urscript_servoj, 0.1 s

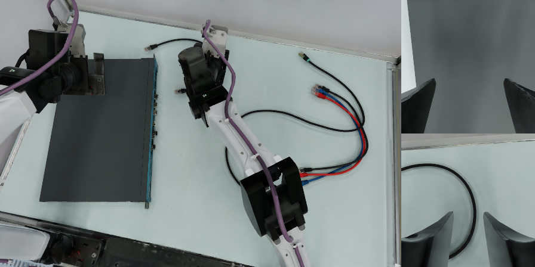R joints 37 146 122 -7 35 21, 580 18 89, 91 -5 -42, -6 -100 -2, 40. L joints -1 99 75 -29 -13 -4, 425 340 136, 59 21 -78, 19 -97 -12, 88. Camera 155 -39 752, 29 7 -95, 20 -98 -1
servoj([0.6413, 2.5512, 2.1325, -0.1206, 0.6196, 0.3609]) # right
rq_move(139) # right
servoj([-0.0110, 1.7231, 1.3124, -0.5099, -0.2213, -0.0757]) # left
rq_move(0) # left

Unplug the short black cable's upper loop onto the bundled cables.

servoj([0.6476, 2.5962, 2.1438, -0.1494, 0.6892, 0.4019]) # right
